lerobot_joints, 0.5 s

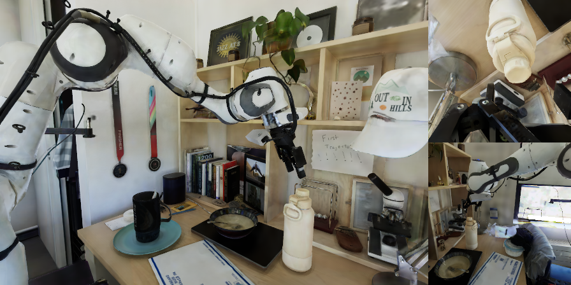R joints -12 21 -5 -92 -8 134 22, 719 -232 319, 30 -21 -93, 57 82 0, 70. Camera 88 -553 497, 65 75 -12, 76 -66 0
{"j1.pos": -11.9, "j2.pos": 21.1, "j3.pos": -5.0, "j4.pos": -91.5, "j5.pos": -8.3, "j6.pos": 134.1, "j7.pos": 21.9, "grip.pos": 80}

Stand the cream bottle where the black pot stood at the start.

{"j1.pos": -12.1, "j2.pos": 24.5, "j3.pos": -5.2, "j4.pos": -90.7, "j5.pos": -8.4, "j6.pos": 136.5, "j7.pos": 22.1, "grip.pos": 80}
